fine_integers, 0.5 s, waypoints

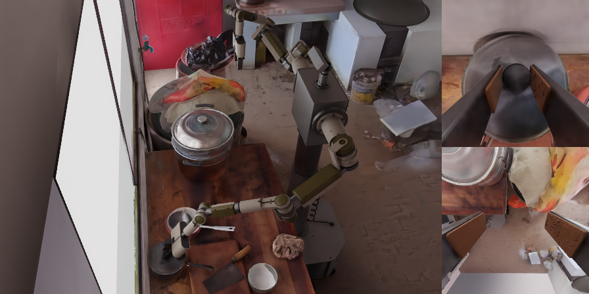R 307 -477 560, 0 0 -100, 1 -100 0, 84. L 816 426 125, 57 -1 -82, -2 -100 0, 34. Camera 735 1571 1932, -11 -71 -70, -99 16 0
30656,-47691,55992,-31395,-232,-24,8400,81594,42557,12544,29885,-227,9419,3444

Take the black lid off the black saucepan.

30649,-47692,55991,-31392,-231,-22,8400,81553,42763,14676,29896,-136,9474,0
